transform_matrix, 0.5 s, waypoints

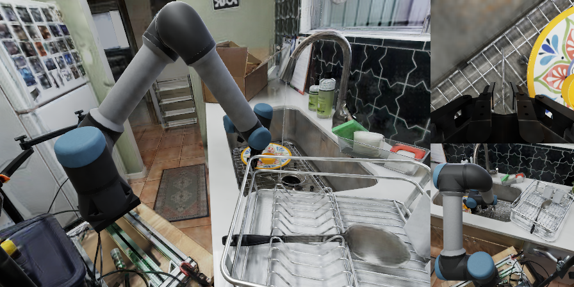R 586 -131 98, -1 21 -98, 99 12 2, 21. Camera -121 -622 692, 62 63 -47, 66 -74 -13
matrix: -0.119 0.993 -0.009 0.586 0.970 0.118 0.213 -0.131 0.212 0.016 -0.977 0.098; gripper: 0.021

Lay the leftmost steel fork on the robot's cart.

matrix: -0.115 0.993 -0.026 0.586 0.972 0.118 0.205 -0.117 0.207 -0.002 -0.978 0.056
